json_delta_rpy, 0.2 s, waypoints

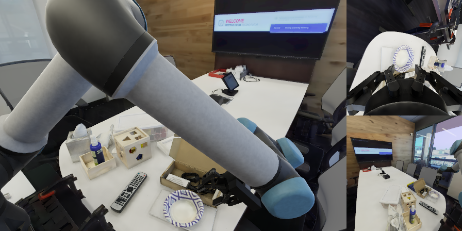R 469 -319 138, -25 60 -76, -28 71 65, 62. Camera 84 -487 650, 69 56 -46, 62 -78 -2

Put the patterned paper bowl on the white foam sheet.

{"arm": {"position": {"x": 0.9, "y": -4.2, "z": 21.1}, "rotation": {"roll": -0.5, "pitch": -0.4, "yaw": 0.0}, "grip": 1.00}}
